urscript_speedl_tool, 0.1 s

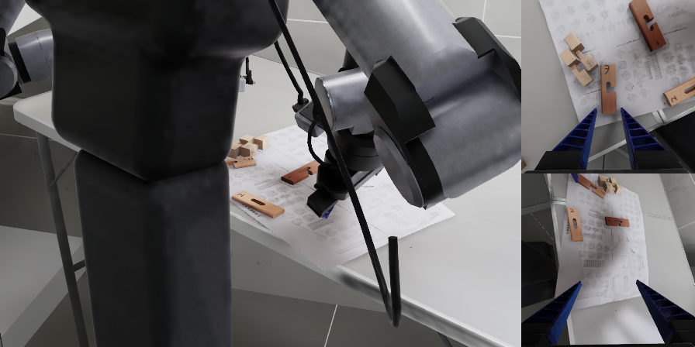R 134 567 1030, -5 77 64, 74 -40 54, 103. L -91 623 1241, 33 94 12, 35 0 -94, 46. Camera 643, 0 46 89, 100 0 0

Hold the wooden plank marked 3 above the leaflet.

speedl(in_tool([0.040, -0.032, 0.030, 0.36, -0.07, -0.60]), a=5) # right
rq_move(0) # right
speedl(in_tool([0.000, -0.002, 0.010, 0.00, 0.00, 0.00]), a=5) # left
rq_move(142) # left
